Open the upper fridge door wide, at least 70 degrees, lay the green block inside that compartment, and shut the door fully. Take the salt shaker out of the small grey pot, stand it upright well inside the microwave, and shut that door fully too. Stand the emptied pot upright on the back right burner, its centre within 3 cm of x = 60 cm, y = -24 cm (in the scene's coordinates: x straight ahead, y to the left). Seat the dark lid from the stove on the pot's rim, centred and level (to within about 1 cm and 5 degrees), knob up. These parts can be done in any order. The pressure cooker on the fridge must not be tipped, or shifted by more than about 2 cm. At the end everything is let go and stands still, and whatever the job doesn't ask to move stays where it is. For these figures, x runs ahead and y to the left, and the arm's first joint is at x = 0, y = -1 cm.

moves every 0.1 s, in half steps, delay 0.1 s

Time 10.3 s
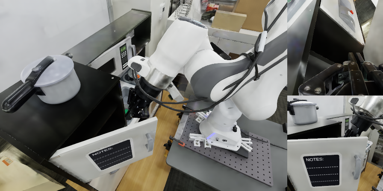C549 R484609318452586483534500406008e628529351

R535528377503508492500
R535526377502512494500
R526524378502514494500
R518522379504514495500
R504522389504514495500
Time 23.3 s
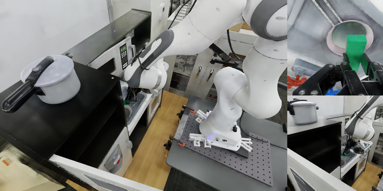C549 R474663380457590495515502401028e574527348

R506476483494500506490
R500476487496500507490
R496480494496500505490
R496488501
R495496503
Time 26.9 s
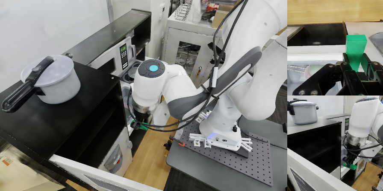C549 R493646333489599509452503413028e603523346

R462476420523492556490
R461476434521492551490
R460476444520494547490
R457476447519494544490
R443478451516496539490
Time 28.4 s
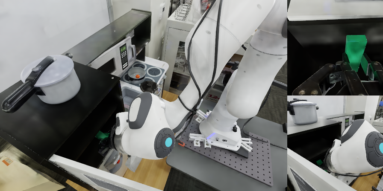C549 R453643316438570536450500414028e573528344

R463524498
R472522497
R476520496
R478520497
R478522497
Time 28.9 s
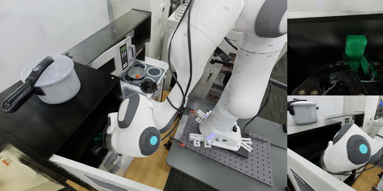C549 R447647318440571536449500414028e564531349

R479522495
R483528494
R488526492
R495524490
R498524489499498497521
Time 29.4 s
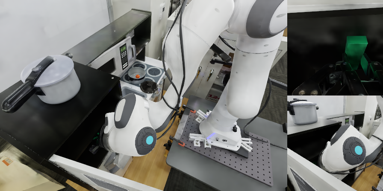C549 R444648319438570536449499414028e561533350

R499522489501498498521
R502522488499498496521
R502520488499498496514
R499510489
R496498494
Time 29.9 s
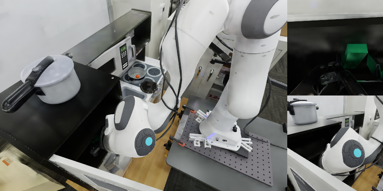C549 R444651318439571535449500414048e559534351

R494492498
R496490501
R497492501
R501496503
R501498503
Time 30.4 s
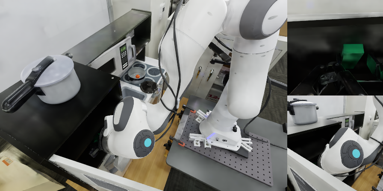C549 R444652317439571535449499414048e558534351

R503498503
R503498503
R503498503
hold
hold
hold
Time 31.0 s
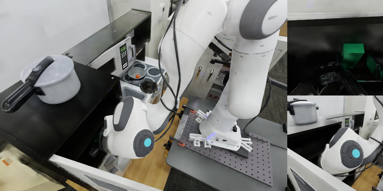C549 R444652317439571535450500413048e558534351

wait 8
R513490494
R525482489
R549472474
R570462460
R608460442502494501540
R639462433502488501540
R663468430504480501539
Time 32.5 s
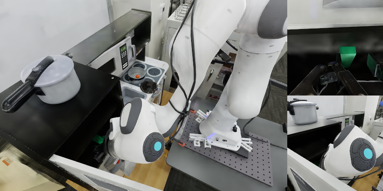C549 R450649312440572534450499413049e564531347

R674472436503476503526
R675474443505474504514
R673474449506472506500
R670472448506472506500
R668472445504472508500
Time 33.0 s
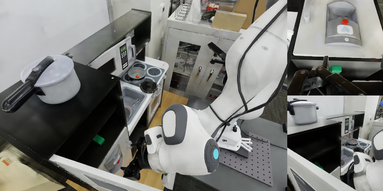C549 R483647295437575522466500406088e597525333

R663470443502470507500
R659472442500470506500
R636476436498472506500
R615480429499476504500
R569488416499482502500
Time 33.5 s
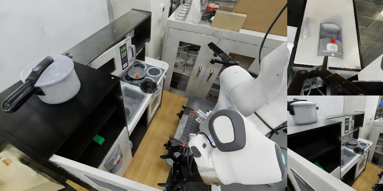C549 R513644282433574511484500401088e627529335

R535494404502488501500
R500502399
R482508391
R460514411498502493500e382470443
R445518431497504491500e371466452
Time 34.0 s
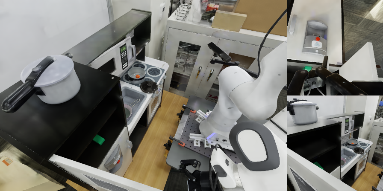C549 R519641268429570507492501400088e630531336

R421518465496504488500
R406518490496502488500
R410516503495502490500
R419514509492502491500
R452514522492502491500
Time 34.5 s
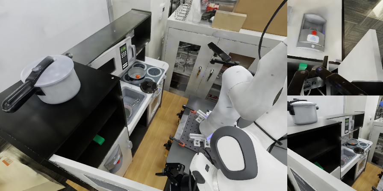C549 R506641267430571509490503401088e617527330

R482514536492502493500
R504512563495506496500
R517510588499506497500
R523506613500510500500
R529500626499510502500
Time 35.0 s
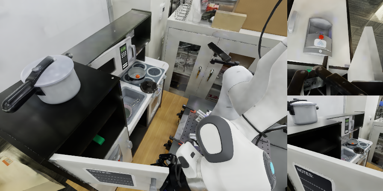C549 R502645278434575509487501401088e615527331

R524496637499512504500
R515494642499514504500
R498492643499514502500
R484492642497514501500
R464494638498514499500
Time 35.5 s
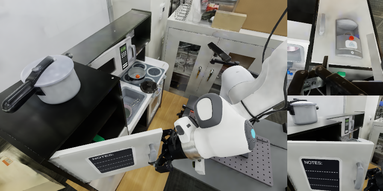C549 R504645303436575515477501403088e625529334

R447496638500514500500
R430498633501514498500
R417500626501514498500
R413502602499512497500
R409508577496512494500e366470503
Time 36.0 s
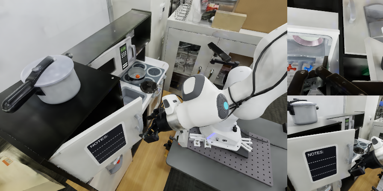C549 R496644327437575522468501405088e624530328

R420514543494510494500e373468531
R430518519492506493500
R439520507492506493500
R445520507491506495500
R454516506493504496500
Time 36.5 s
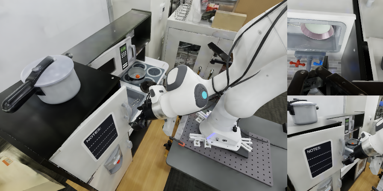C549 R485643341439575527462502408088e609527327

R459516503493502496500
R464514500495502496500
R466514499
R468514500
R468514500
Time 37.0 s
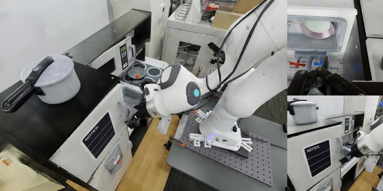C549 R481643343441576527460501408088e604525330

R471514499
R472514497
R474514495
R477514494
R479514495
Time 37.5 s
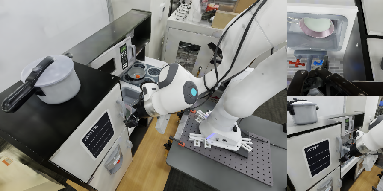C549 R479643343441576527460501408088e602525331

R479514493
R481516494
R488516492
R494512494
R496504499
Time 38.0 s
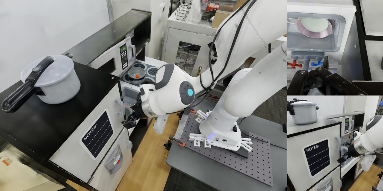C549 R477645343441577526461501408088e598525333

R497498503
R498494506
R498494506
R498494506
R498494506
R498494506
R498494506
R498494506
R498494506
R510490501
R520486498500500500500
R538480494499500496500
R554474489498500493500
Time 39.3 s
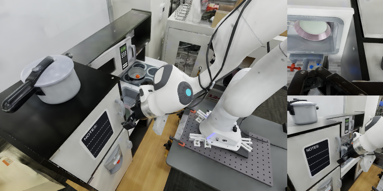C549 R477646342443578525460500408088e598524335

R571464495498498493500
R588458502500498494500
R590448533499498496480
R585438560499498497480
R579426598497498497481
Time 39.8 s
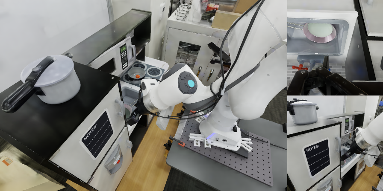C549 R482641344448582525458501409088e608524338

R575418622495500496500
R574416631493498496500
R572416625491496495500
R568420618491494497500
R559420613489494496500
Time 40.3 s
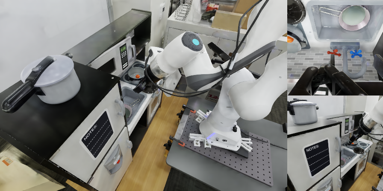C549 R492623376452583529453504412068e631530348

R549422605489494496500
R538426599489492496500
R514440577489490496500
R492456556489490496500
R459478526489488496500
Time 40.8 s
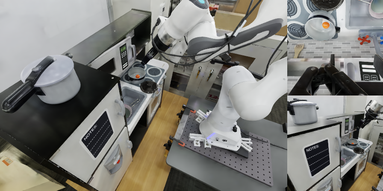C549 R500606405455584530449504414068e642536353

R434496509489486496500
R417514502491486495500
R411524502491486495500
R418526498493488496500
R430524495492488497500
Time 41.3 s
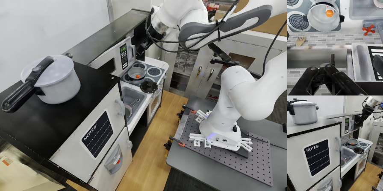C549 R494601412455584528449502414068e636533358

R449520487494488498500
R467518480494488500500
R477516473494488500500
R483516469491488501500
R486516468491488501500
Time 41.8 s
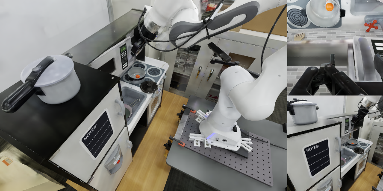C549 R487602415456585529449503414068e627529360

R486518468491488501500
R486516472494490500500
R492514480496492501500
R496512488
R502508494
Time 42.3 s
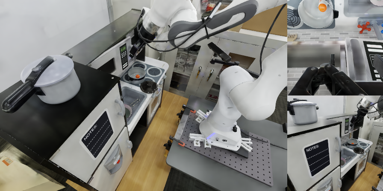C549 R485603412455586524453500412068e626529361

R503504499
hold
hold
hold
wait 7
R504500501500500500460
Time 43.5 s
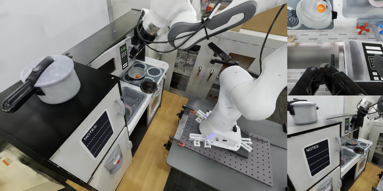C549 R485605411454586523454500411068e626529362

R502500501500500500460
R502500501500500500460
R503500499500500500470
R503500499500500500485
R501500498500500500495
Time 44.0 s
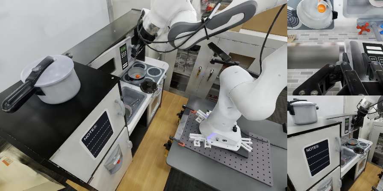C549 R485605411454586523454500411025e626529362

R504500501
R504500501
R504500501
R504500501
R504500501
R504500501
R504500501
R504500501501502498494
R504500501501502498494
R504500501501502498494
R504500506
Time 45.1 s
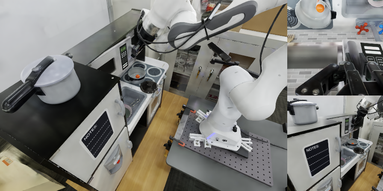C549 R485605411454586523455500411019e626529361

R504500506
R504500506
R504500506
R504500506
R504500506
R504500506
R515498499501504498482
R524498491501506498482
R548496470501510498482
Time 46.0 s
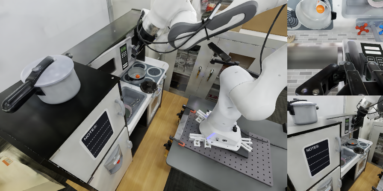C549 R485605410455586523454500411019e627530361

R569496452500514500490
R583496429500518500490
R592496415500518500490
R590496404502518501490
R583496399502516501490
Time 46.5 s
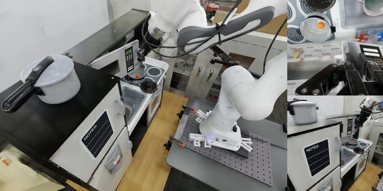C549 R493605402461588527444500417019e634532355

R575496397502516501490
R567494394502516501490
R558494391500516500490
R554494385498516499490
R547494381496516499490
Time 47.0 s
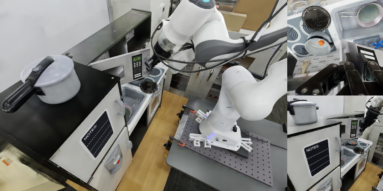C549 R504605383466588532432501427019e646538349

R540494376496516499490
R530494373497514497490
R522494366495512496490
R512494371495510496490
R503494379494510494490e474480495
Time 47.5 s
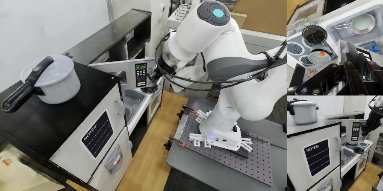C549 R509605362471588537420499440018e648540344

R500494401494506492490e469478498
R498494419492504491490
R499494441494500492490
R501494454494496492490
R501494458494494492490
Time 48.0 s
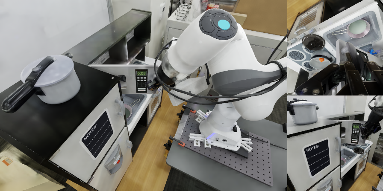C549 R508605352474588539416499446018e646538342

R501494460494492494490
R500494462494492494514
R500494462494492494510
R500494462494492494510
R494492460493492496500
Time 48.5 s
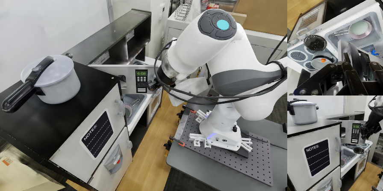C549 R510605352476589539415501447027e645538342

R487494464494490500500
R486500474496492501500
R488504485
R489506494
R489506501
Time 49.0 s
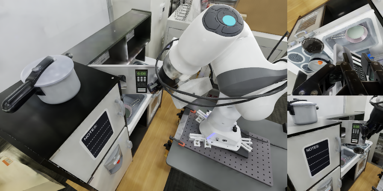C549 R510603347475590537417501444028e645538343

R491504501
R492502504
R492502504
R492502504
R493502502
R493502502
R493502502
R493502502
R493502502
R493502502
R493502502
R493502502
R493502502
R493502502
R493502502
R507502498
R521500494
R549500487498498499500
R577498484498496499500
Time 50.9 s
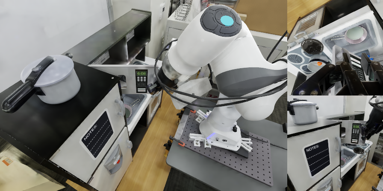C549 R510604346476590536418501443028e645538344

R589498507498498499513
R590496533499500504513
R581504584500504506513
R574514624501506509500
R570524663504510508500
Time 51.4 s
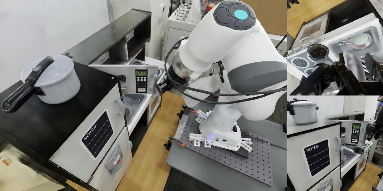C549 R519604348479592533418502443041e652543347

R567526689506512508500
R564528697508512509500
R561528696508512509500
R557530686509512510500e532546431
R552530678510510508500e512524432
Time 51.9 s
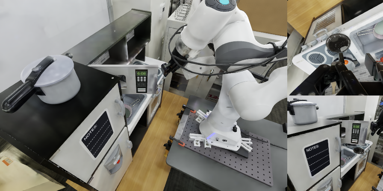C549 R527608381481592534414501449041e660551344

R530536654512510508500
R508542633513508506500
R474554603513508504500
R449566582515506501500
R430572565515506499500
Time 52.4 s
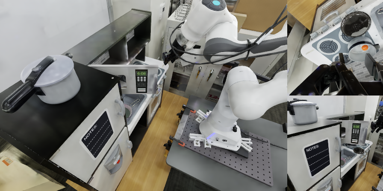C549 R529614408477589539411497454041e655547337

R420576555515508499500
R415572552515508501500
R413566553515508501500
R411562552515508501500
R407560549516506501500
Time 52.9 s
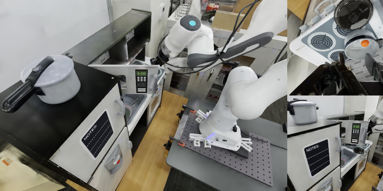C549 R515627417476586545410498456041e631531343

R404562548516506503500
R402562545513506504500
R403564543513504504500
R403562543513504506500
R415554539511506506500
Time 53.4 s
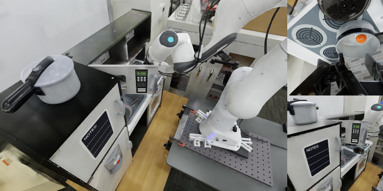C549 R501638425477582552409501459041e604524350

R426546536509508505500
R442536533506508506500
R458528532504510506500
R471518528504510506500
R479512525505508504500
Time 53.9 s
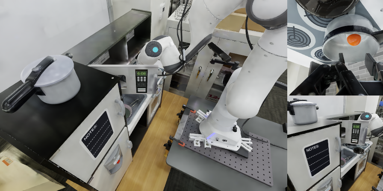C549 R489649433480580556407501464041e583526360

R487502514505506504500
R492494506505504504500
R496488501505502504500
R497484497505502504500
R499484497505500504500
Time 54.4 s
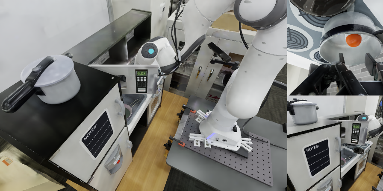C549 R487652436481580557406501467041e578527363

R499484496505500504500
R499484496
R503486497
R505486497
R505488497
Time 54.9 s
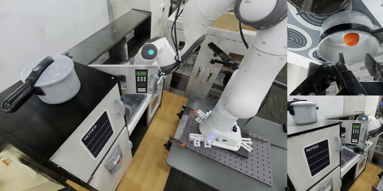C549 R486652436480579558406500467041e578527363

R507490498
R508492496
R508498494
R508502494
R508504494
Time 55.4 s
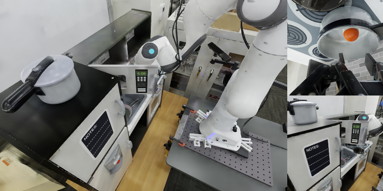C549 R486650436480578559406500467041e579527362

R506504496
hold
hold
hold
hold
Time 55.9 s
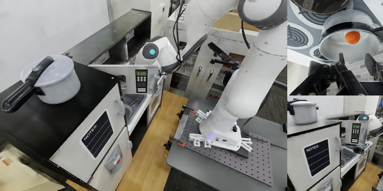C549 R487650435480579558406500467041e580527362

R499510504
R497520508500502500500
R497532508
R496542507
R494550506
R492556506
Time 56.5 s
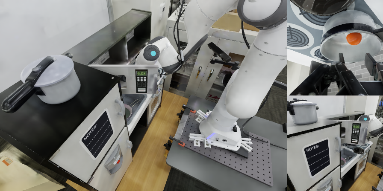C549 R487651435479578559405500468041e580527362

R489558507
R487554508
R484544509
R481534513
R478526514
